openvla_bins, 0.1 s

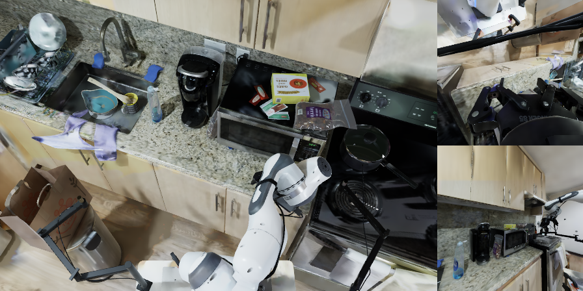R 162 170 1483, -50 30 81, -76 -61 -24, 86. Camera 1617, 0 -53 -85

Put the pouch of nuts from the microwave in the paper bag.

144 111 123 135 128 141 224
